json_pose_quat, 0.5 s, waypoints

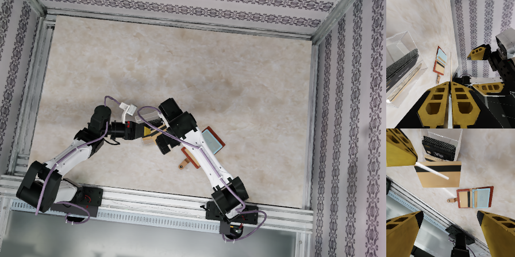R 236 -69 175, -7 14 -99, 61 -77 -16, 92. L 260 44 142, 12 -94 -31, -16 -33 93, 0. Camera 55 -150 1451, 18 2 -98, 11 -99 0
{"right": {"position": [0.236, -0.069, 0.175], "rotation": [0.080, -0.942, -0.327, 0.011], "gripper": 0.092}, "left": {"position": [0.260, 0.044, 0.142], "rotation": [0.579, 0.809, -0.031, 0.094], "gripper": 0.000}}

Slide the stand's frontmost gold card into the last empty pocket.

{"right": {"position": [0.241, -0.051, 0.165], "rotation": [0.074, -0.938, -0.338, -0.003], "gripper": 0.093}, "left": {"position": [0.260, 0.045, 0.142], "rotation": [0.578, 0.810, -0.031, 0.092]}}
